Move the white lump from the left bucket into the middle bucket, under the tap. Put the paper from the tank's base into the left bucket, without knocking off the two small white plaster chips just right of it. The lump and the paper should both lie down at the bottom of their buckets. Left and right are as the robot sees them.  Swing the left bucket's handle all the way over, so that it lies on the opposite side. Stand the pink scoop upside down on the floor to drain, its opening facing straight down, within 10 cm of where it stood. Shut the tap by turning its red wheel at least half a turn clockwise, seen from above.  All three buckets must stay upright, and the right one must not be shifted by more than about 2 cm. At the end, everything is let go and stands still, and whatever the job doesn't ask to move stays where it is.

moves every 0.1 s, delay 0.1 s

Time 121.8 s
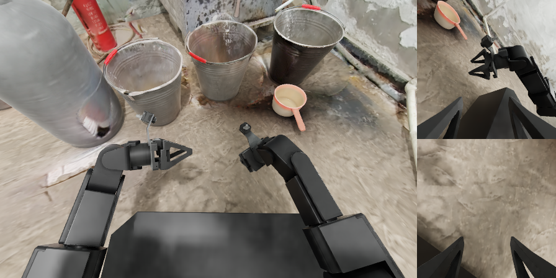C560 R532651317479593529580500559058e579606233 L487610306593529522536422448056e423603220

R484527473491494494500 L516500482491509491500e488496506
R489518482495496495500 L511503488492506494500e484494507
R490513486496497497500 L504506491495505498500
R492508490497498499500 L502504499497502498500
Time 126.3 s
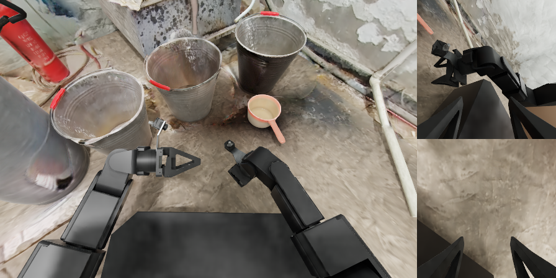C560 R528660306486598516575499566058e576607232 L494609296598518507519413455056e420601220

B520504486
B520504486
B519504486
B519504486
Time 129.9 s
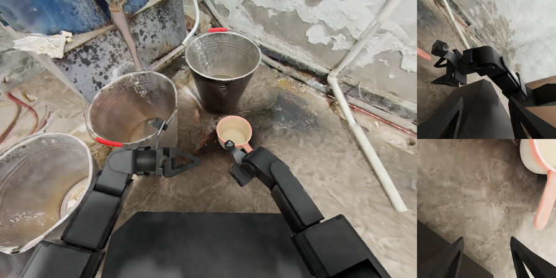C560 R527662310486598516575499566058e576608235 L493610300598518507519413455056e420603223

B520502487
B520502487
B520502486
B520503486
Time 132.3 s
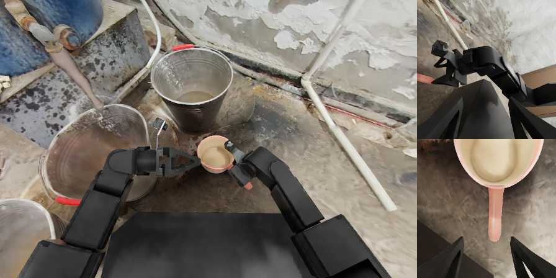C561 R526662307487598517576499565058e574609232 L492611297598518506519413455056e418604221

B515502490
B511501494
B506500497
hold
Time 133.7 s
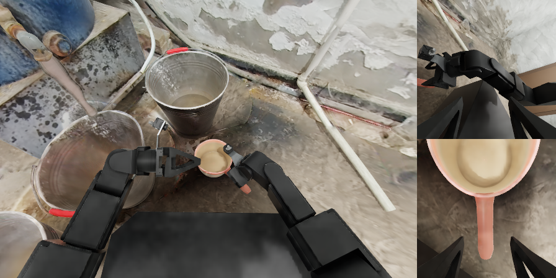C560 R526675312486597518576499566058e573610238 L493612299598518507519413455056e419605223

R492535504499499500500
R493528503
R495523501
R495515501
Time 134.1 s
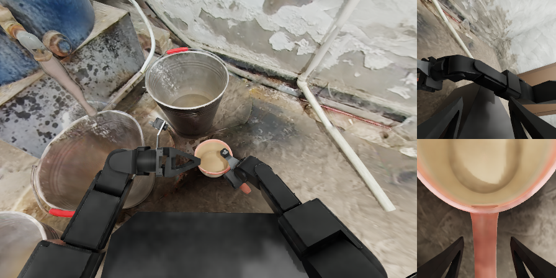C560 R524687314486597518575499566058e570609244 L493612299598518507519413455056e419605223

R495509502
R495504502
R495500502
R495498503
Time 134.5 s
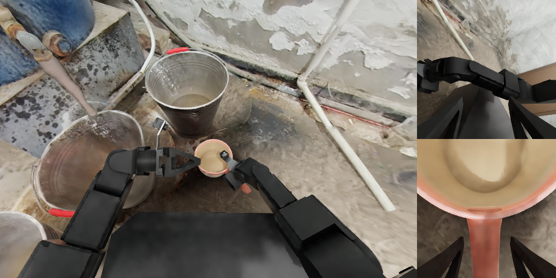C560 R524691313486598516575500566058e569609247 L493612299598518507519413455056e419605223

R494498503
R494498503500500500460
R495498503500500500460
R495498503501500501460
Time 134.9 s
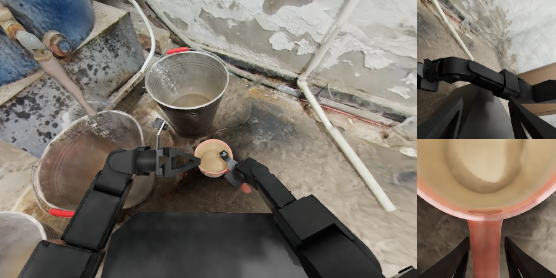C560 R523691314486598517575500566036e568609247 L493612299598518507519413455056e419605223

R499500501500500500472
R500500500500500500472
R499500501500500500472
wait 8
R500497500
R500493500
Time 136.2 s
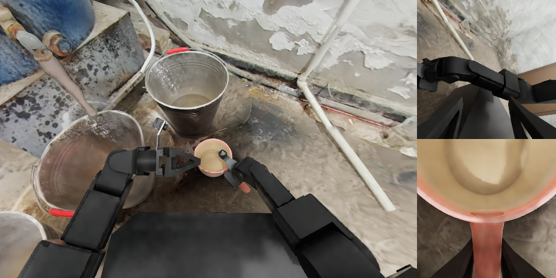C560 R523691314486598516575500566029e568609247 L493612299598518507519413455056e419605223

R500482494498502507490
R499472489496504515490
R504465485495506522490
R511464483494507525490
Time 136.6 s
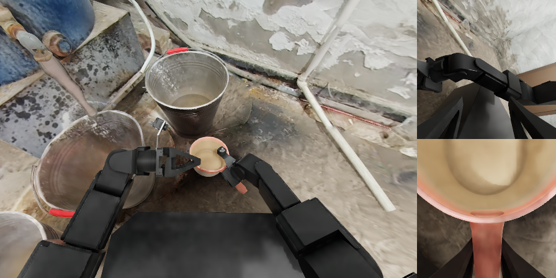C560 R518682311471595511575516564029e569610243 L493612299598518507519413455056e419605223

R512461488496507525490
R506457491498507527490
R504453496500507527490
R506452497500507527490
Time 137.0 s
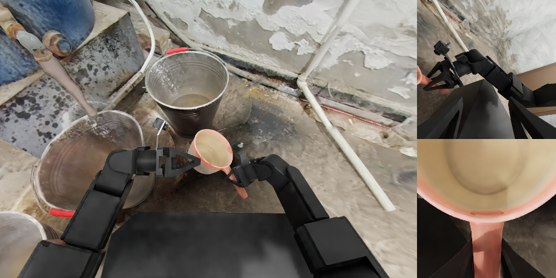C560 R516665306435576508566550556029e574610232 L493612299598518507519413455056e419605223

R507451500501507527490
R508451501502507526490
R508450503501507526490
R508451504501508526490
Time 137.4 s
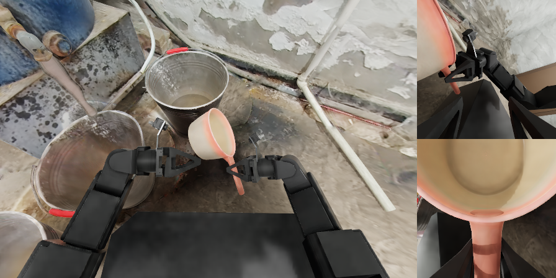C560 R515643307410542515544575550029e575611226 L493612299598518507519413455056e419605223

R506452506501508526490
R504453505499507527490
R499458506498506526490
R495463506497505524490
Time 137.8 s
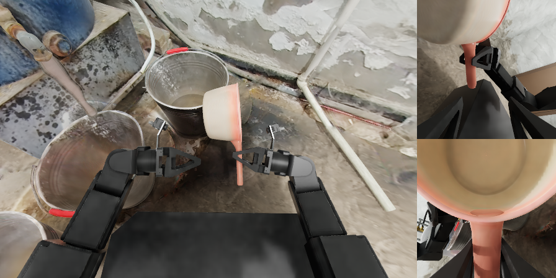C560 R516623310403504525516587547029e574611224 L493612299598518507519413455056e419605223

R494472505497503520490e494502500
R494479504498502515490e498501502
R496489500498500509490
R498492501498500506490
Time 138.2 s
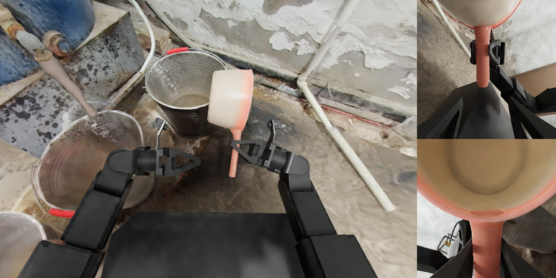C560 R513612312406480529494590543029e571611224 L493612299598518507519413455056e419605223

R499495501499500504490
R499497500
R501497501
R502497501
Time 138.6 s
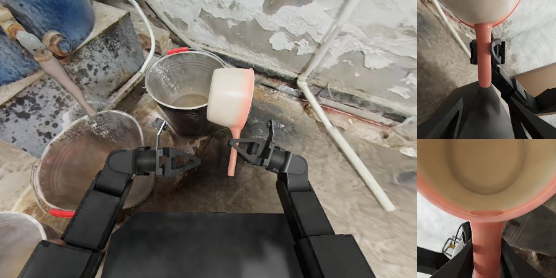C560 R513611313407478529492591541029e570612224 L493612299598518507519413455056e419605223

R502497500
hold
hold
hold
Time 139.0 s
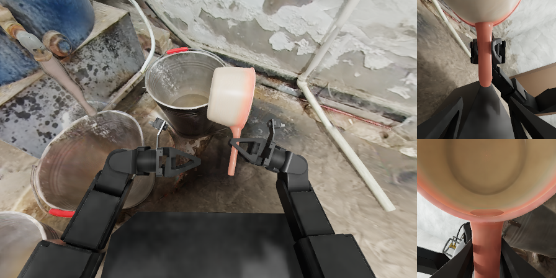C560 R513610313407477530491590542029e570612224 L493612299598518507519413455056e419605223

L503502500
L507503500
L517505500499501497500
L526509500498502496500e509504511
L534511501498503496500e513506515
L535510502499504498500
L535507503
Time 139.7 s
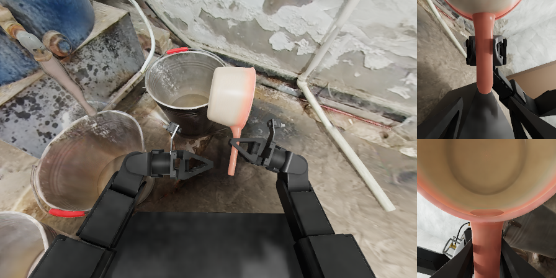C560 R513610313407477530490590542029e570612224 L503615298599513504514411457056e423606226

L534505502500501498500
L526504502
L521503503
L514501503
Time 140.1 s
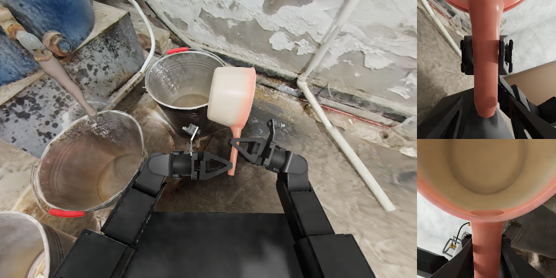C560 R513610313407477530490590542029e570612224 L515617298599511503511410457056e431609228

L510500502
L506500503
L504500502
L503500502
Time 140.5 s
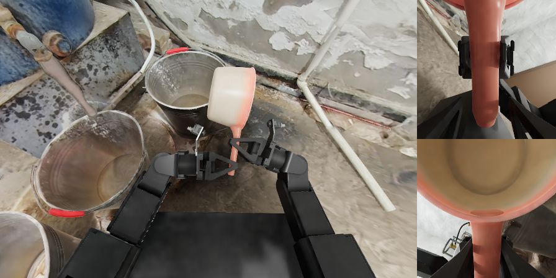C560 R513610313407477530490590542029e570612224 L516617298599511502511410457056e432610229

L503500502
L503500502500501500460
L503500502500501500460
L503499502500500500460
L502500501500500500471
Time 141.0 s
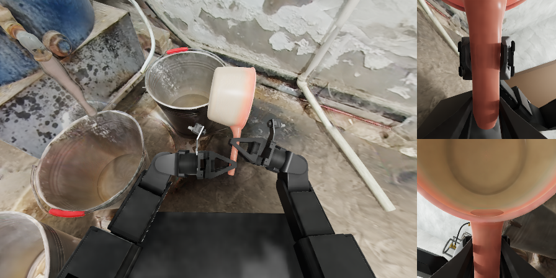C560 R513610313407477530490590542029e570612224 L517617299599511502511410457030e433610229

L502500501500500500471
L502500501500500500471
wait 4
R499501500500500500528
R499501500500500500528
R499501500500500500524
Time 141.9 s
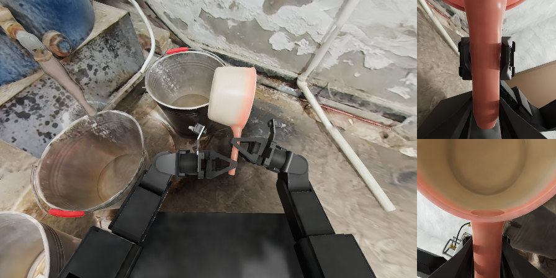C560 R513610313408476530491590542041e570612224 L517618299599511502511410458030e433610230

R499501500500500500506 L498499500
L498499500
L498499500
L498499500
R505503498 L498500500
R510504496
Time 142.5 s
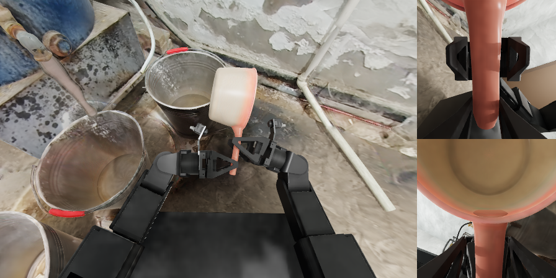C560 R513610313407476529490590543056e571611224 L518618299599511502511410458030e433610230

R526507493499501499500
R540511489498501497500
R551515485497501494500e544489484 L499505502501500503490
R552511486498502494500e547487485 L499509504502500506490
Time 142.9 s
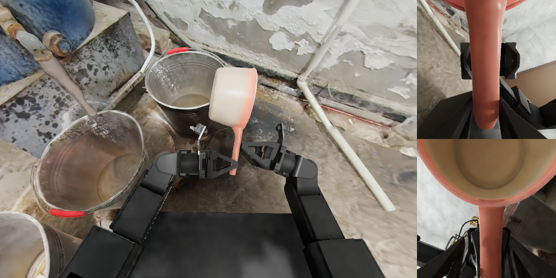C560 R522612309407477529490591541056e576610221 L518618299599512502512410458030e433610230

R542508487499501494500 L499522509504502513490
R531506488498500495500 L499533511505503520490
R522502493499501497500 L496544511503504525490
R517500496e521492496 L494551506502505528490
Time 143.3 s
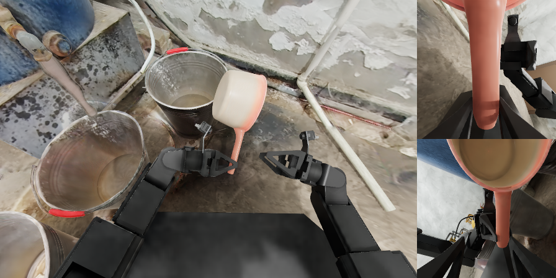C560 R536615305406483530496592539056e589606217 L517628303594534501530418451030e433609235

R512500498e518493499 L490554504501506529490
R506502496 L487553503500505528490
R502501498 L481554504501504529490
R502501498 L477554502502505529490
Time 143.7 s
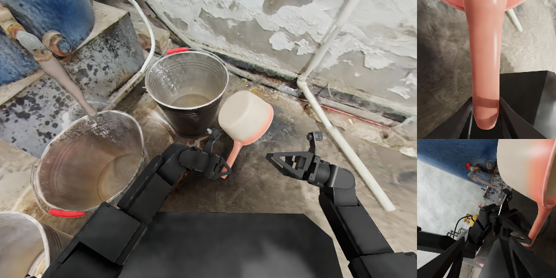C560 R539615304406485531498592539056e593604216 L512651306568573499561443444030e432608244

R502501498 L470554503503504530490
R502501499 L466554504503503530490
Re508497501 L461555505505503528490
Re508497501 L458558506506504528490
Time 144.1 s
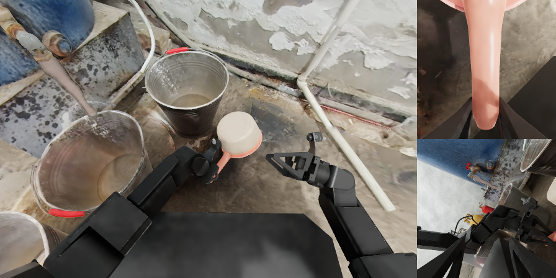C560 R539615304406484532498592539056e594604216 L501670308536593503574473438030e433606250

R502502498 L462559502504504522490
L469559499502503515490
L481552496500501509490
L495543494498500504490
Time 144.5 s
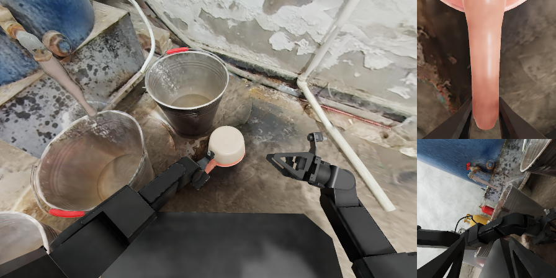C560 R540615304406485531498592539056e595603216 L487691311512599511574499433030e435605256

L501531496498500502490
L500524497498500502490
L497518499
L498514497
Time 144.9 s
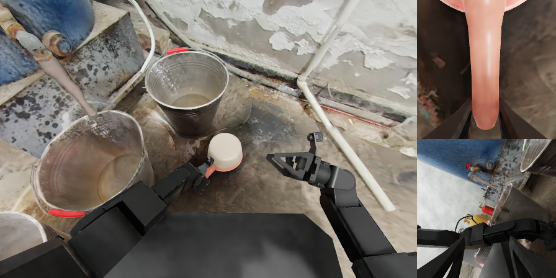C560 R540615304406485531498592539056e595603216 L487702311511599511575499434030e442604261

L499509498
L501506499
L502503500
L503501501
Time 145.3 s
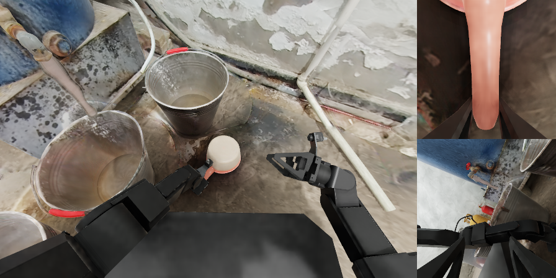C560 R540615304406485531498592539056e595603216 L486706310510599510575499434030e444604263

L503501501
L503501501
L503500500
L502500500
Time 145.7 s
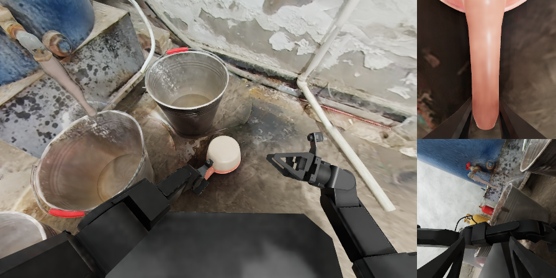C560 R540615304406485531498592539056e595603216 L486706310509599510575500434030e444604264

hold
hold
L501500500500500500526
L501500500500500500526
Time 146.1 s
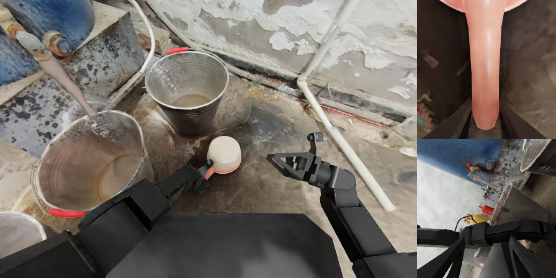C560 R540615304406485531498592539056e595603216 L487706310509599510575500434031e445604264

L501500500500500500522
L500501500500500500505
hold
hold
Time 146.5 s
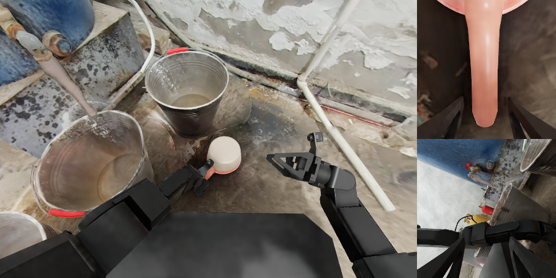C560 R540615304406485531498592539056e595603216 L487706310509599510575500434054e445604264

hold
L499497500
L499492501
L500483502
L498478502502499499500
L495467501505496498500
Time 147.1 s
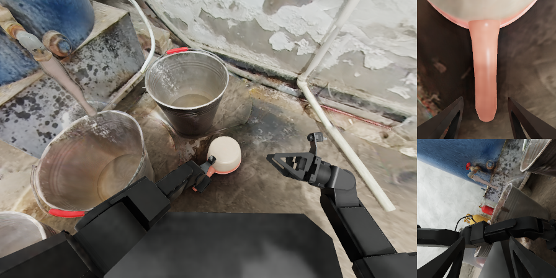C560 R540615304406485531498592539056e595603216 L488699314508599511574502432055e441604261

L496458500506494497500
L498445511512492494500
L497436522517489494500
L493433526519487494500
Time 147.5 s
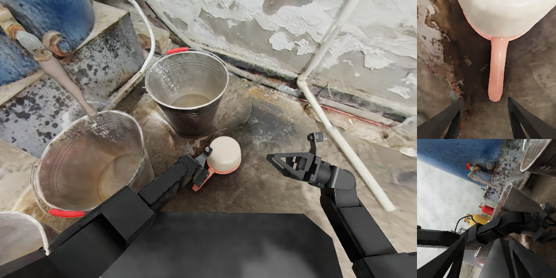C560 R540615304406485531498592539056e595603216 L486682317508597523580508441055e433605254

L488434527521486495500
L481437526522484497500e494505476
L477439525521483497500e499506478
L476441520520481496508
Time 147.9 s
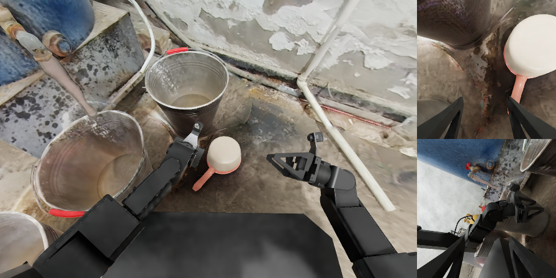C560 R540615304406485531498592539056e595603216 L480656332502584554591521464055e429606248

L477438519522481498508
L478437512521482498509
L476438508520482499506
L472439504519482500509
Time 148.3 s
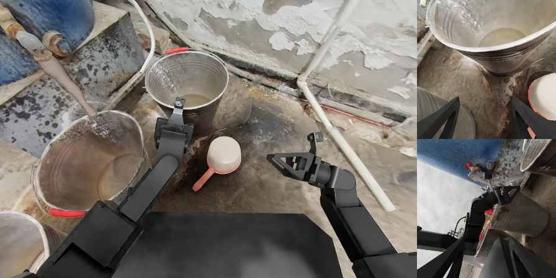C560 R540615304406485531498592539056e595603216 L467626342480559578596528503066e431607245

L473440502518482499506
L472438502518482499508
L471437503517483499506
L469434507517483500508
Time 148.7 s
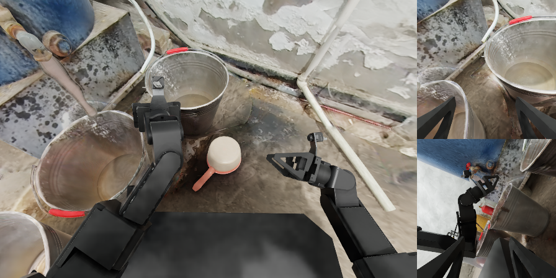C560 R540615304406485531498592539056e595603216 L456602343458539582591526533077e436608246

L467433509517482500506e516499521
L465437510514482499508e516496526
L463439510513482498506
L458437512512482500500
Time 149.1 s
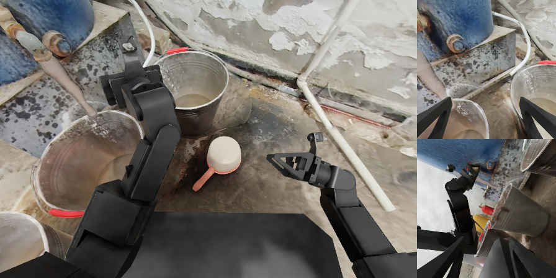C560 R540615304406485531498592539056e595603216 L445579346440523577580519557085e441606255

L457441513510483499500
L457447512507483498500
L457454512504483498500e513482538
L456458511503484496500e516480537
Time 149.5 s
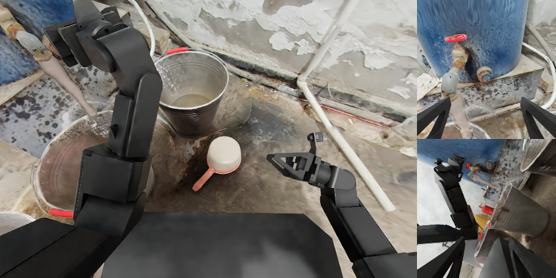C560 R540615304406485531498592539056e595603216 L429553351423513562564510577087e442599272

L456461510502485493500
L451464509501486493500
L448467508500486494500e500470535
L453481505499489496500e503480522
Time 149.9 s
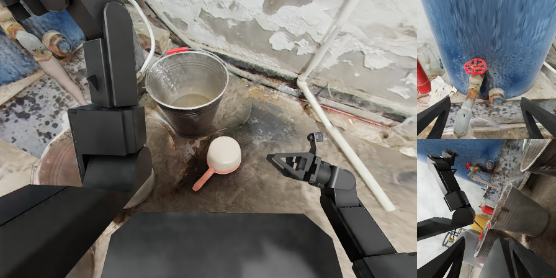C560 R540615304406485531498592539056e595603216 L413535355413517547548502588087e446589286

L466497506500494494500
L480508507498498496500
L483510506497499497500
L488506502e504500501
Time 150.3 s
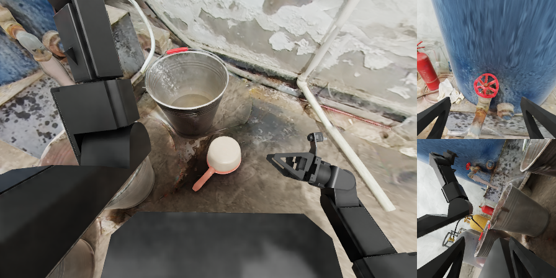C560 R540615304406485531498592539056e595603216 L403531357411521540541500591087e446584292

L490504500e505501500
L495506500
L498505501
L497504500
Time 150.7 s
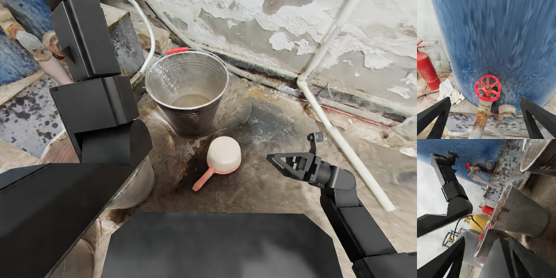C560 R540615304406485531498592539056e595603216 L400531357410521539540501592087e447583293

L497504500
L497503500
L498503501
L499502501
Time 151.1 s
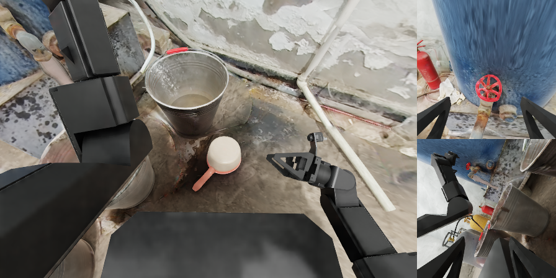C560 R540615304406485531498592539056e595603216 L400532357410522539540501592087e447583292

L500502501
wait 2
L497504501
L495506503500499500500
L489513506500498501500
